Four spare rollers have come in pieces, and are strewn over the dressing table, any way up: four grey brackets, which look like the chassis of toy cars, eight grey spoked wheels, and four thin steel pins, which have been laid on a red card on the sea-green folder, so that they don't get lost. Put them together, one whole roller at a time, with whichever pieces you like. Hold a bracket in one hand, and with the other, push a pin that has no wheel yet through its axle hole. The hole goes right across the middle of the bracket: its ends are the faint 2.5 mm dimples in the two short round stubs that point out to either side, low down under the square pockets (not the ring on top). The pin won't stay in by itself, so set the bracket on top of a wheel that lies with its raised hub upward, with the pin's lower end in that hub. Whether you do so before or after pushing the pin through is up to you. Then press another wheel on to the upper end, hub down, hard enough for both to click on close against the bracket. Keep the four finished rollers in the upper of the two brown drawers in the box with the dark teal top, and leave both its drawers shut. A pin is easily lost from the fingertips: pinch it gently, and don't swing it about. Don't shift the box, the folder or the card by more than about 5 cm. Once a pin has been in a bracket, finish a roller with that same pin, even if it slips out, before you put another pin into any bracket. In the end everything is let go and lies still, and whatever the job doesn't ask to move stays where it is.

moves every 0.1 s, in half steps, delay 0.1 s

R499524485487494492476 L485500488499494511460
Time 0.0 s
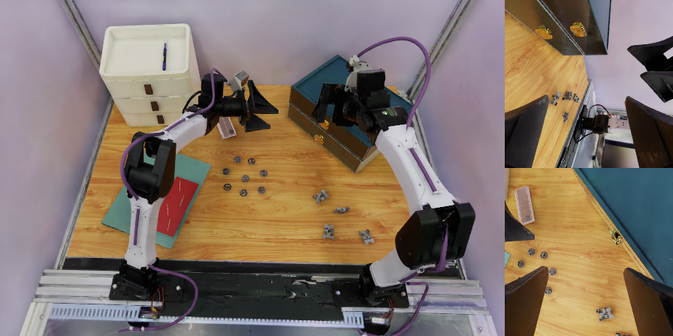C560 R550679398473559576595528513086 L514696407596520518523404485086

R500548470474488481476 L471500476500490523460
R500570458464484474483 L455496461499484534460
R499574454460480469500 L443472452504482541464
R496566451461476467500 L437452448511482545469
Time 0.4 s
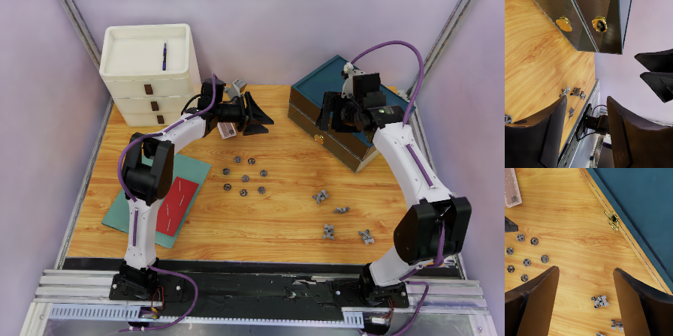C560 R551690393475573564597522512063 L509702403591535521537407494029

R496560451463474466500 L433452447512482547483
R499558448461474467500 L430472444507480551500
R501562447460476465500 L427492443501478552500
R503562446459476466500 L429502440498478556500
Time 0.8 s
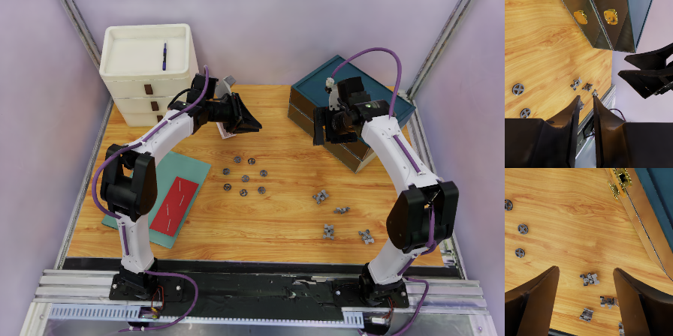C560 R550701386481587544597512519063 L500695397579552532556417495012

R502562444459476466500 L430500438498480556500
R504562446459474466500 L431494435500482555500
R504560446459474468500 L428490434499480553500
R504558446459474468500 L425490435499480553500
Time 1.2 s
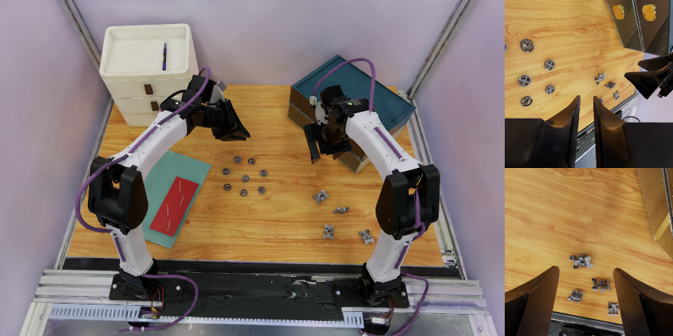C560 R550713378491597522596502528063 L491695389560571537575434504012

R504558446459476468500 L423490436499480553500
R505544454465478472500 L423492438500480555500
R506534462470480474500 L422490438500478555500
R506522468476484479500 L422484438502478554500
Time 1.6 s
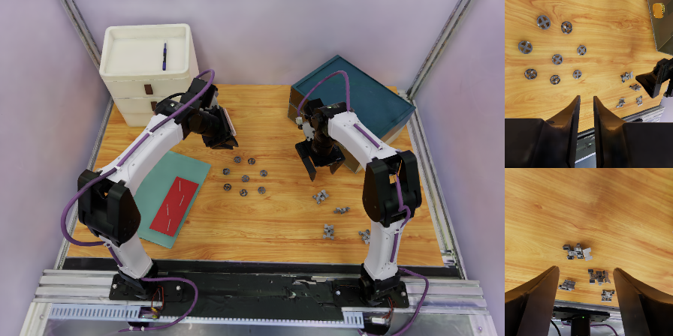C560 R550724371503600502593496537063 L482696381537584540588455512012

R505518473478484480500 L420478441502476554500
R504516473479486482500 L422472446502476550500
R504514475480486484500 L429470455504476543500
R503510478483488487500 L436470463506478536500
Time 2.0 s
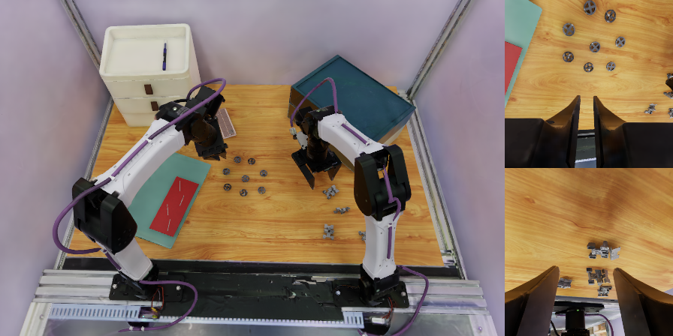C560 R550729369510599494591493542063 L473696373513591540596478520012

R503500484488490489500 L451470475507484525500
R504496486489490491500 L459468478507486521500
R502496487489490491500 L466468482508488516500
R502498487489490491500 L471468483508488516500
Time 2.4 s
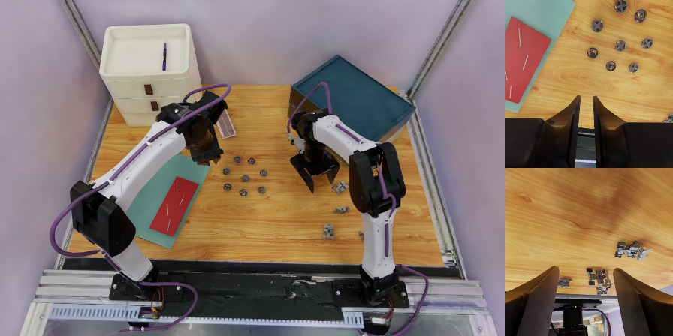C560 R550731367513599490589492544063 L468696369499592539596491525012

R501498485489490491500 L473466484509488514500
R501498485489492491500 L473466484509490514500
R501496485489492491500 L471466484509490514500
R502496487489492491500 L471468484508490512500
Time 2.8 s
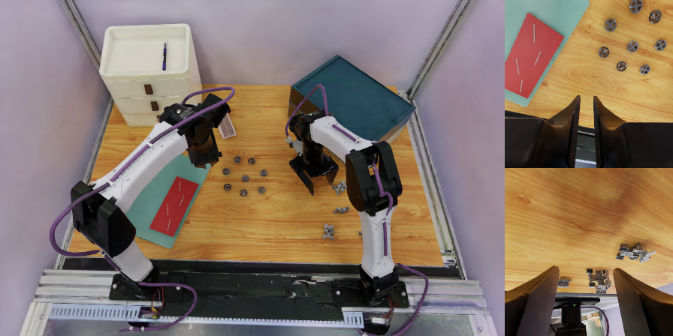C560 R550733366516598487589492546063 L465696367491592538596498527012

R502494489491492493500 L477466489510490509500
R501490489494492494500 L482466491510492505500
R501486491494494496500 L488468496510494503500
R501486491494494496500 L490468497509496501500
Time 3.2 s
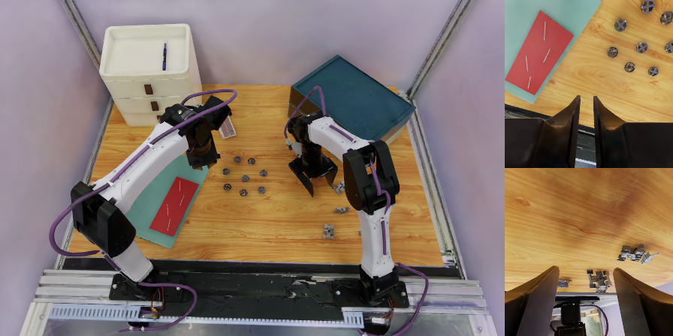C560 R550734366517598486588491546063 L464696366487592538596501530012

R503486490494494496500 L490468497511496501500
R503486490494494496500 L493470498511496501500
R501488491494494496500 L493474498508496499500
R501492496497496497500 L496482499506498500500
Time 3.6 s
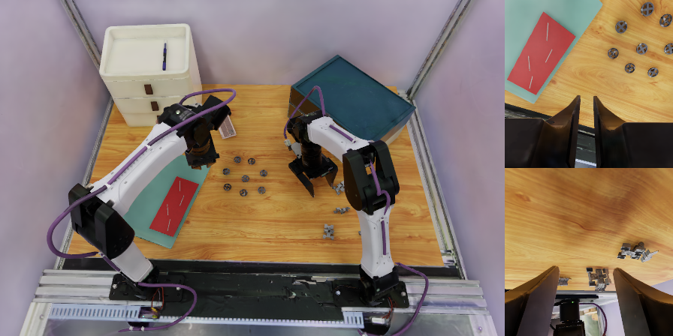C560 R550733365518597485587491548063 L463693366487590541595500531012

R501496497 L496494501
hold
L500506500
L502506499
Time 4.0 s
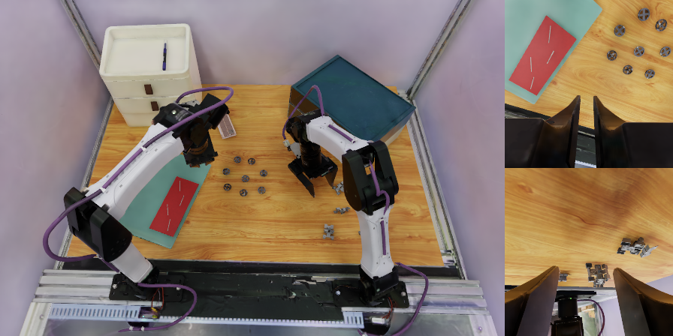C560 R550732365520597484586490549063 L463691366486589543595500531012

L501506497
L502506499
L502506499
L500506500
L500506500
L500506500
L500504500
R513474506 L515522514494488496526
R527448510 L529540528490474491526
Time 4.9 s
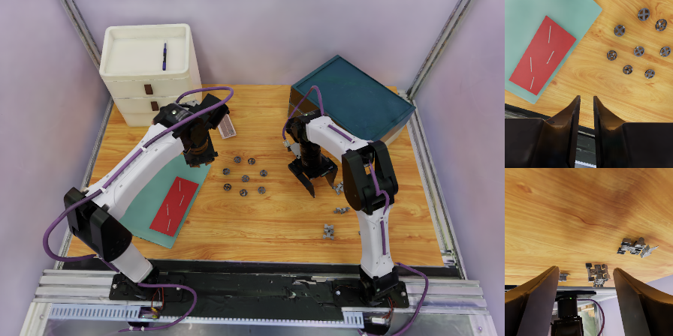C560 R550732365520597484586490549063 L463691366486589543595499532019

R526446508 L529540530490474491519
R534458505 L539546539489468487500
R538474500497502499500 L545540544489462481500
R539480501 L554540553490454476500
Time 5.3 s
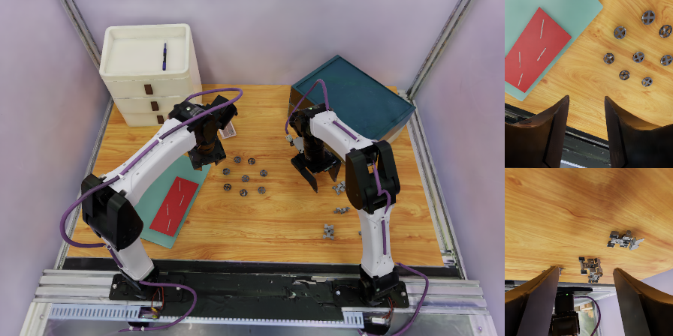C560 R553728367520597484586491549063 L467699370483592535590500544038

R541482507 L557552554487450475500
R541482509 L552558552483448476500
R539484510 L549556551483446476500
R537492508 L549552551483446476500
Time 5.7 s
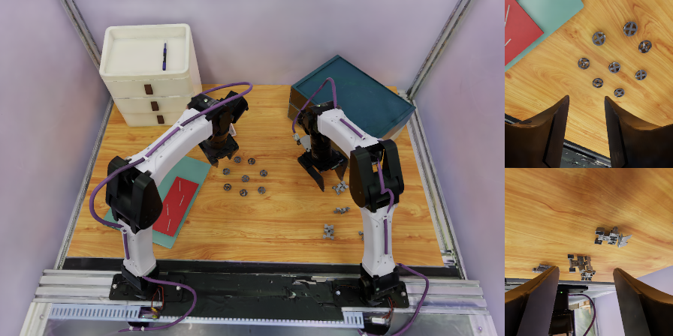C560 R559728368520596483587491548063 L476708378485595526578495562038

R533498510 L549552549483446476500
R530506509504500501500 L545556546482446479500
R529514509 L545558546480446479500
R530520507 L545560544480444477500
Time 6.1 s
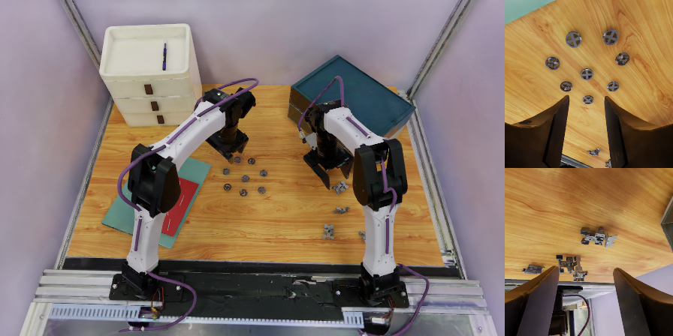C560 R563728370519597484587491548063 L484716387488598518561492579038

R531524504 L542560543480444477500
R523518500 L538562536478446478500
R516514499 L532558531478450480500
R511510494 L522546522481458483500
